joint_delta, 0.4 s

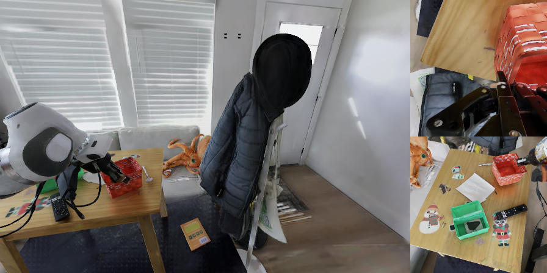R joints -16 -22 4 -149 -28 155 58, 502 -131 92, 43 -31 -85, 71 70 11, 3. Camera 15 -434 478, 92 2 -39, 3 -100 1

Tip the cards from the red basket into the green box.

R477519519493457532526497
